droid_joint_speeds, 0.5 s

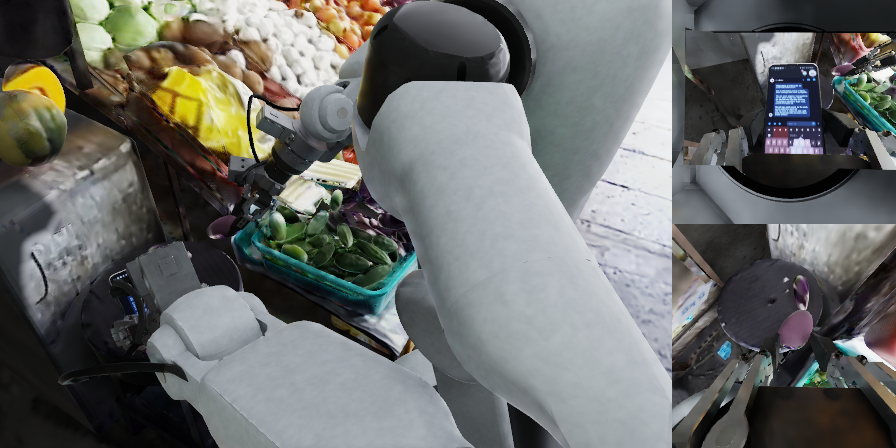R joints 6 59 -79 102 89 -18 33, 459 76 18, 44 46 -77, 71 -71 -2, 41. L joints 141 -48 -71 -136 -45 14 8, 293 340 138, 77 -21 -61, -28 -96 -2, 78. Camera -181 541 687, 48 -58 -66, -77 -63 0

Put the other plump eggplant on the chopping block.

[-0.11, 0.29, 0.07, -0.44, -0.25, 0.08, -0.31, 0.79, 0.00, 0.00, 0.00, 0.00, 0.00, 0.00, 0.00, 0.38]
